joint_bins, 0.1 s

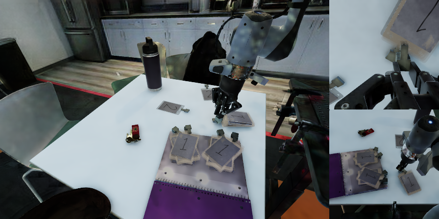R joints -19 38 5 -133 -101 183 35, 438 15 51, 15 6 -99, -75 66 -8, 20. Camera 403 541 467, 37 -70 -61, -91 -42 -7

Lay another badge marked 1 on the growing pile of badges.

128 128 127 128 129 129 127 106
